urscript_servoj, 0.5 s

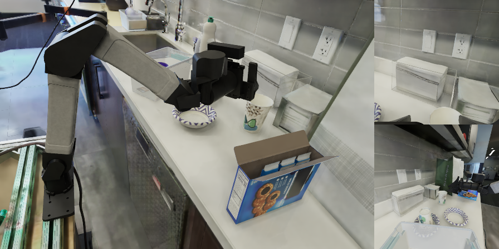R joints -8 104 67 42 -35 -4, 541 19 169, 89 45 7, 44 -89 12, 74. Camera 111 -522 463, 35 75 -56, 92 -37 9
servoj([-0.1425, 1.8081, 1.1662, 0.7277, -0.6107, -0.0739])
rq_move(0)

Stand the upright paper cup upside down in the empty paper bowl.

servoj([-0.2780, 1.8965, 1.1286, 0.6775, -0.7651, -0.1265])
